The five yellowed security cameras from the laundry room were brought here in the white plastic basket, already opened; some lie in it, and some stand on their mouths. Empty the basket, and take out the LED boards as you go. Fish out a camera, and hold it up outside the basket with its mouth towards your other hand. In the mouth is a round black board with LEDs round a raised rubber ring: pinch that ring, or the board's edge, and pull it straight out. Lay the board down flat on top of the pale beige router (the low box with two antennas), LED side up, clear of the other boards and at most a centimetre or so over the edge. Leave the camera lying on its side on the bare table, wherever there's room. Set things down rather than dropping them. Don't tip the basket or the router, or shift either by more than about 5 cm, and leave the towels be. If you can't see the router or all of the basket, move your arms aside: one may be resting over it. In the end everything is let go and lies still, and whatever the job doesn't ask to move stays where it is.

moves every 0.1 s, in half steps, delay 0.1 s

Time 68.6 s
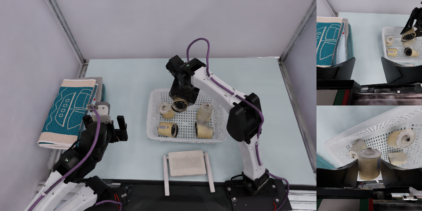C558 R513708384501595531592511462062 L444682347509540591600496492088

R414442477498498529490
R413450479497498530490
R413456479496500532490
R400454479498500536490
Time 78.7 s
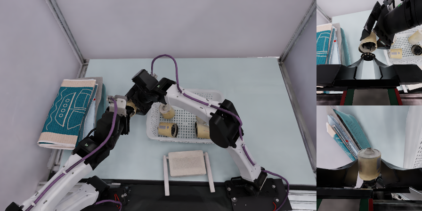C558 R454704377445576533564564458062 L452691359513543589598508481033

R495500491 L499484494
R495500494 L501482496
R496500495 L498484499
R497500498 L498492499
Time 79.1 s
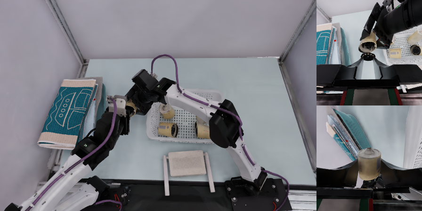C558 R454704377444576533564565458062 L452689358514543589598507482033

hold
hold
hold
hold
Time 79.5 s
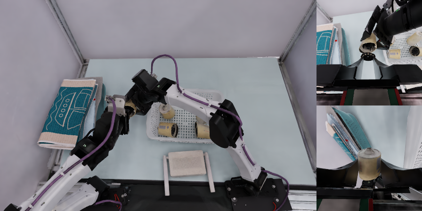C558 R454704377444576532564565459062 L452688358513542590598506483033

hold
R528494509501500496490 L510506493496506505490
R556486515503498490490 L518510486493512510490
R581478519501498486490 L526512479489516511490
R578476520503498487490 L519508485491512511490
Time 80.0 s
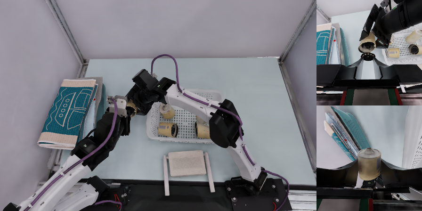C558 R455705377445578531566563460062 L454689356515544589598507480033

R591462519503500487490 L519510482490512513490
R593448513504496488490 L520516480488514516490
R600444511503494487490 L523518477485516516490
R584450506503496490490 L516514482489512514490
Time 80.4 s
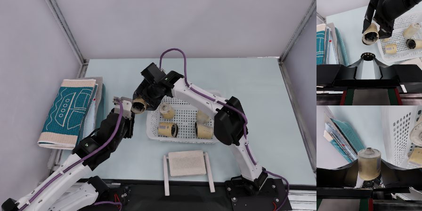C558 R467704381451581531571558460062 L458689353519548586596510473033

R587454509503496487490 L516514482489512514490
R588452507503496487490 L519516479488514516490
R595448508504494485490 L521514476487516517490
R580442508505496491490 L516510482489512514490
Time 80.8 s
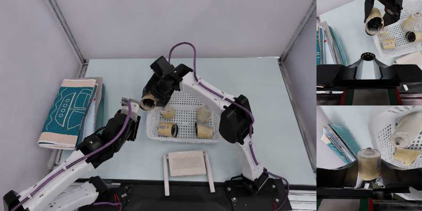C558 R477702384456585530575553460062 L461692351521554581593513467033

R583432513506496492490 L515514481489512514490
R584430512507494490490 L515516481488512516490
R593432513507494488490 L521516476487516517490
R580440508506496492490 L516514482489514514490
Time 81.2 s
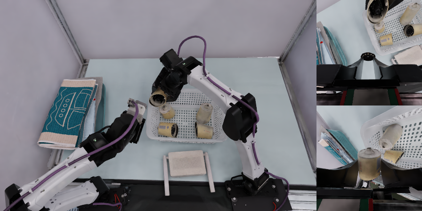C558 R489699387462588528580547462062 L465693348523560576590517459033

R585446507506496489490 L516514479489514514490
R589450505504494488490 L517516478488514516490
R600448508505494486490 L524516475485518516490
R582450508506496489490 L520514477487516513490
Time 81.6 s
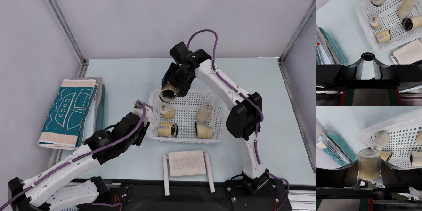C558 R500696391466590528583542463062 L468694345524565572586520453033

R586458506504496488490 L517516478487516513490
R588462504505494486490 L518516473485516513490
R600464508505494484490 L526518472483520515490
R585466507505496486490 L522518474485518513490
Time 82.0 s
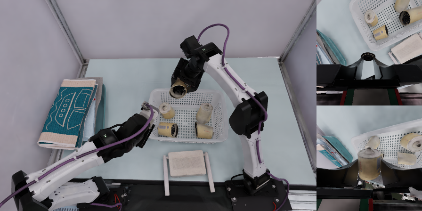C558 R510694393470591527585539465062 L471695343525569568583522449033

R588468510507496485490 L519520475485518513490
R588476507505494484490 L519518472485518513490
R598480510505494481490 L526516469483520515490
R585480510505496484490 L521516473486518512490
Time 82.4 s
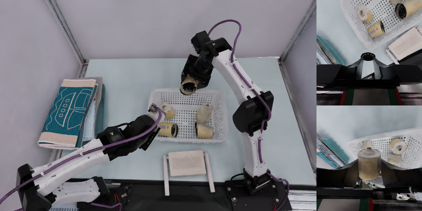C558 R523693396475593527588534468062 L475697340525574562578523441033

R591486512503498482490 L519518472485518513490
R590494511502496481490 L516518472483518515490
R597498512501494478490 L523518470482520517490
R583500511502496481490 L517518475486518515490
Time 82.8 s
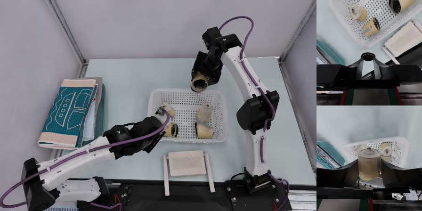C558 R534692399480594529591529470062 L479698337525579556572523435033

R586508513500498480490 L516520469483520515490
R586514513499496482490 L516518469483520515490
R596520516499496479490 L523518467482522517490
R584520512496498482490 L516518472485518513490
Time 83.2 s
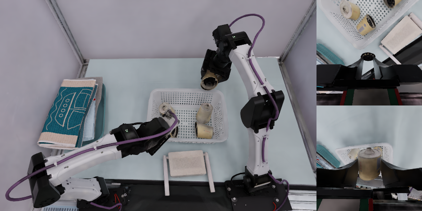C558 R544692402484594530593525472062 L482699335525582551567523430033

R587526514496498479490 L513520470483518515490
R586532513496496479490 L513518470483518515490
R593534516497496478490 L520516467482520517490
R582526515497498480490 L515518471483518515490
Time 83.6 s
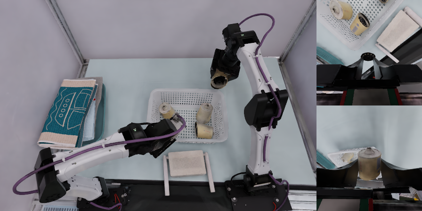C558 R557695405491595531595518474062 L486701332524586544561522424033

R586532516497498480490 L514520468482520517490
R587538519496496479490 L512518469482520517490
R594542522496496479490 L517518465481522518490
R582538518496498482490 L510516470483518515490
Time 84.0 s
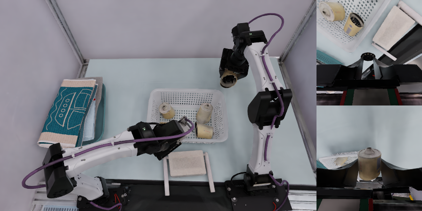C558 R568697408496595531596512476062 L490703329522590538554521419033

R575552514496498482490 L510518467482518517490
R564564512498498483490 L511518466481520518490
R564580512498498483490 L518518463480522520490
R553556510500500487490 L509518469482518517490
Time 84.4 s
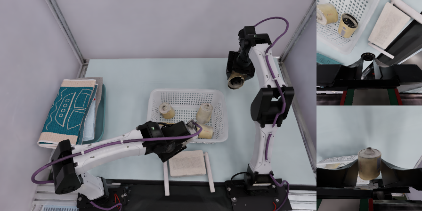C558 R577705410502596529597505477062 L494704326520593532548519414033

R543552513506502489490 L504520468482518517490
R527560514507502490490 L502518468482518517490
R519584505503502492490 L511518466481520518490
R516558502505502494490 L508518470482518517490
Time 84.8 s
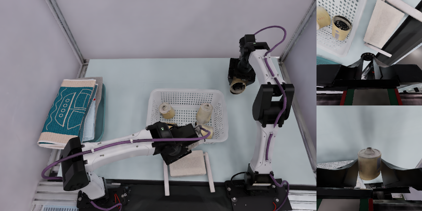C558 R582717410504596527597502478062 L498706323517595526541517410033

R516548512509502495490 L504520468481520518490
R516546515512502494490 L499520469481520518490
R515554509509504495490 L500518470481518518490
R515554504506504495490 L501518473482518517490
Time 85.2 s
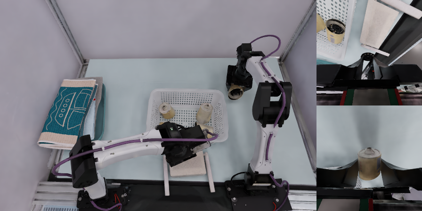C558 R582728410504596527598502479062 L501707321513597520534515407033

R515534507506504495490 L494516475483514515490
R515524507506504495490 L495520474482518517490
R515520504504504495490 L495522474480520520490
R514522498501504496490 L499526472479522521490
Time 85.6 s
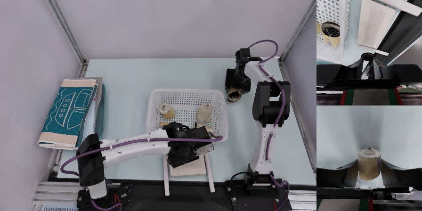C558 R582733411504595530598503479062 L502709319511598517530513405033

R515518494499504494490 L494522475481518518490
R515520491498504496490 L487520477482516517490
R514522488496504495490 L483518479482516514490
R516522489496504495490 L485520481481516515490
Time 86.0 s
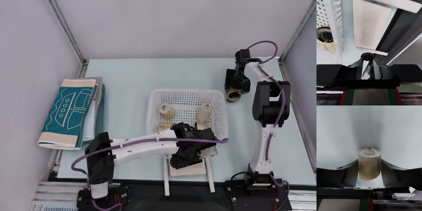C558 R582735412504595532598503479062 L505712318506599511522509403033

R515522491496504495490 L486526482479516517490
R515522491496504495490 L486526482481516518490
R514522488495504496490 L483518482483514515490
R515522487494504495490 L482510484486510512490
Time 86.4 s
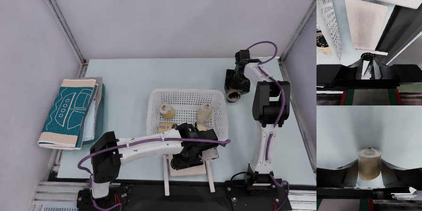C558 R582735413504594533598503479062 L505715317503600506517506402033

R514520485494504495490 L482504484488508509490
R514520485494504495490 L483502487490506507490
R514520485494504495490 L483502487490506507490
R513518487495504496490 L483502487490504507490
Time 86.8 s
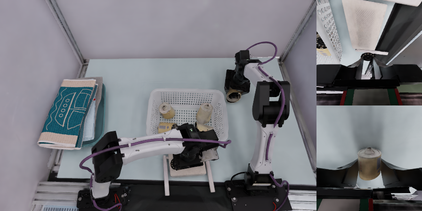C558 R582736412505595532598503479062 L505716317502600505515505401033

R512512491 L484504488490504507490
R509508495 L487504490492502507490
R509508495 L491504495496500505490
R509508495 L496504499
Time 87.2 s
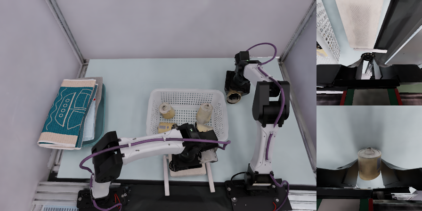C558 R582737411505595531598502478062 L504716315500600502512502401033

R509508495 L499504502
R509508495
R509508495
R509508495
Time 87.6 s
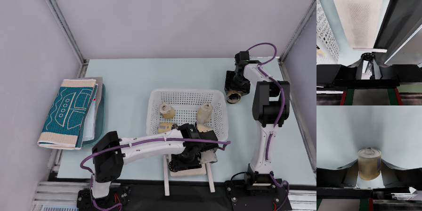C558 R582737411505595531598502478062 L503716315498600501512501401033

R509508495
R509508495
R509508495 L502524501
R509508495 L504542501
R509508495 L506546499
R509508495 L507550500
R509508495 L510544500
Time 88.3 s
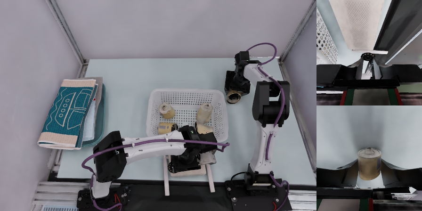C558 R582737411505595531598502478062 L503720315497600500512501401033

R509508495 L510540500
R509508495 L510536497
R509508495 L510532497
R509508495 L507524498
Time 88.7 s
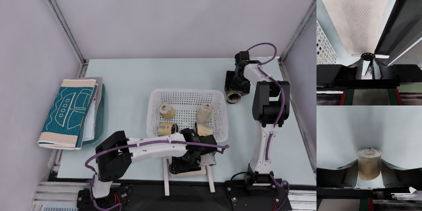C558 R582737411505595531598502478062 L504725315498600500512501401033

R509508495 L504522495
R509508495 L504522495
R509508495 L502526494
R509508495 L502526494
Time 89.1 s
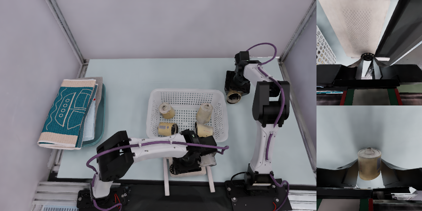C558 R582737411505595531598502478062 L504728315498600501512501401033

R509508495 L501520496
R509508495 L502514494
R509508495 L502510494
R509508495 L499508494
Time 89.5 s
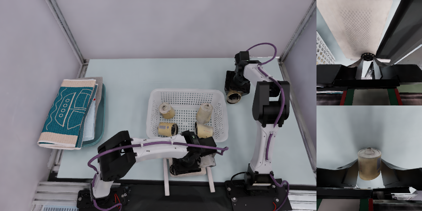C558 R582737411505595531598502478062 L504730315498600500512501401033

R509508495 L499508494
R509508495 L498508493
R509506495 L499506494
R509508495 L500504497
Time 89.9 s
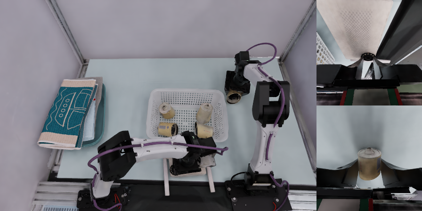C558 R582737411505595531598502478062 L504730315498600501513501401033

R509508495
R509508495
R509508495497502498521 L500500500500500500514
R509508495497502498520 L501500498500502500513
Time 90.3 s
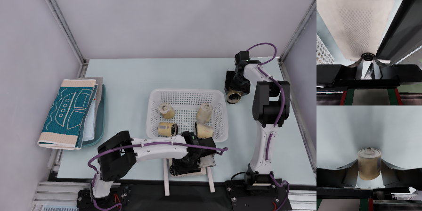C558 R582737411505595531598502478062 L504731315498600500514501401033

R509508495497502498520 L501500498500502500513
R505506496
hold
R494498501
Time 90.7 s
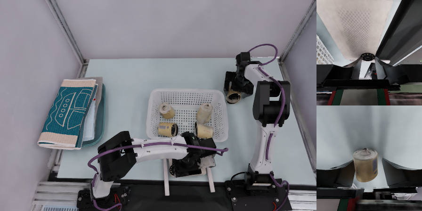C558 R585738411507595530597500477082 L504731315498600501513501401045

R493496502
R492466501 L499484502
R493436502500500503500 L500470500
R493406502 L502456501
R495382506503504502500 L504446501503504490500
R493372502502508504500 L506444502505508481500
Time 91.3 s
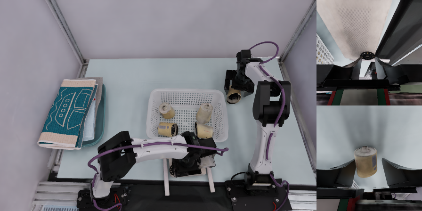C558 R585733411507596529597500477082 L504729315497600500513501401045

R492370494499512504500 L503442502508512473500
R479372484498518506500 L500438503510514467500
R467382474497522508500 L501438506512516464500
R458398466491524508500 L504444508512516464500
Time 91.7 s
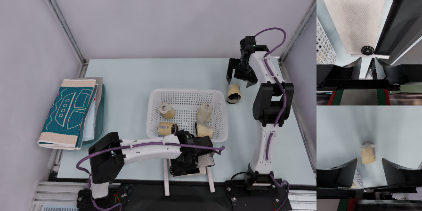C558 R584717414507595531596502472082 L503724314505600503510502401045

R436422458488526509500 L504448511512516464500
R414442457488526509500 L503448512512516464500
R401466449487528510500 L500448513511518463500
R398478449487530510500 L496446515511518463500
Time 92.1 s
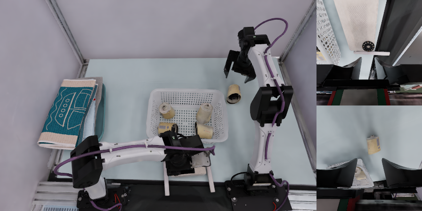C558 R576705411507596529593504462082 L501718314518598507504506400045

R402472457491532508500 L497446518511516463500
R406466461494534508500 L497446518511516463500
R407466464497534508500 L495448516509516462500
R405474463497536508500 L493448515509518462500
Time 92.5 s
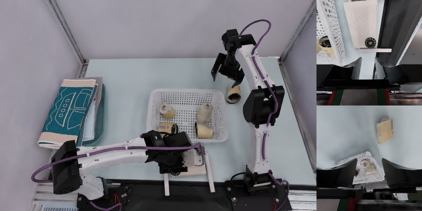C558 R561704405506597523588506452082 L497712316532594509499510401045

R406480461494536508500 L493446515510518460500
R405482463494536508500 L496446515510518460500
R406484465497538508500 L497446513512520461500
R407490464495538506500 L496446515512520461500
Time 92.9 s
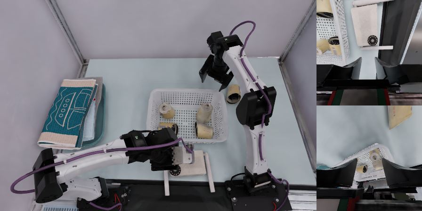C558 R547702401505598520580508441082 L493707317545588511495514401045

R408496462492538507500 L496446512512520461500
R408500462494538508500 L496446512512520461500
R410502463494540508500 L494444511512520461500
R411506462494540508500 L495444509512522461500
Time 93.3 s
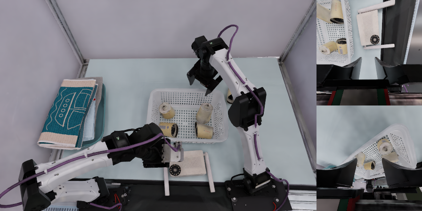C558 R532703397505598517571509430082 L489701319558581512492519402045

R409510461491540508500 L495444509512522461500
R408514462491540508500 L497444508512522461500
R407512464493540510500 L495444506512522461500
R406510461491540511500 L495444506512524461500
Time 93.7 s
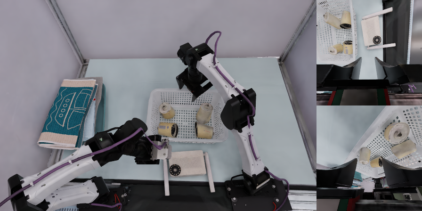C558 R519707393505599514559508420082 L485696321569571511491524403045

R411508462493538512500 L496446505514524463500
R433502469494530511500 L503454500512522469500
R444500472494528508500 L506460495512522471500
R453498476494524508500 L506462495511520476500
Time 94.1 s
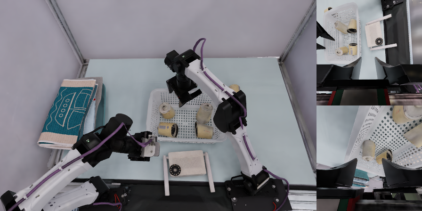C558 R507710389503599512547509412082 L482691323578562510489529405045

R454502477492522507500 L504462498511518476500
R457502474492518507500 L504462501510516477500
R461496475494516505500 L504466498509516479500
R468492476495512504500 L505470496508514483500
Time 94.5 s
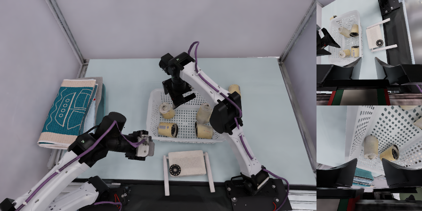C558 R501712388501599511538509408082 L481688324583556508488532406045

R471490478496512505500 L505474494508512483500
R475492476495510504500 L505474494507512485500
R477494475493510502500 L502474494507510485500
R477496475493508502500 L502474497507510485500
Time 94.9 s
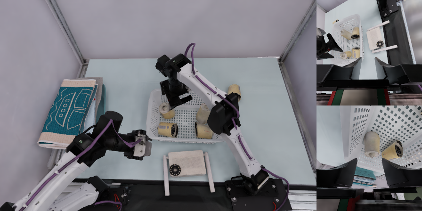C558 R497713387500599511534510406082 L481687324585552507487534407045

R480494477493506502500 L504478495505510486500
R487490477493504502500 L505480494506510489500
R493486480496504502500 L506484492505508491500
R495486481 L505486494503508492500
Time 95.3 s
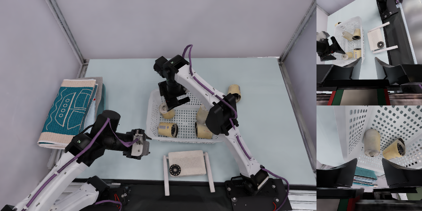C558 R495714387500599510532510406082 L480686324586550506486535407045

R496488479 L505486494503506492500
R497488478 L504488495503506492500
R497488480 L502490497502504494500
R499488482 L503492500
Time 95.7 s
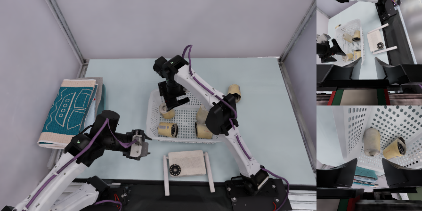C558 R494714386500600510531509405082 L481684323588548505485536408045

R501488488 L503498502
R505488494
R504488498
R502488501
